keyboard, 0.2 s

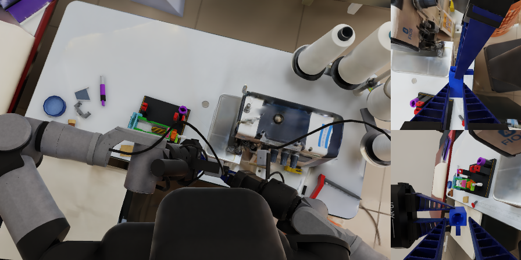R 54 954 70, -78 36 52, 45 89 6, 40. L 21 956 79, 49 87 4, -18 14 -97, 23. Camera 1159, 0 98 18, 100 0 0

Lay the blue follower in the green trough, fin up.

R> a1 f1 w1 L> x23
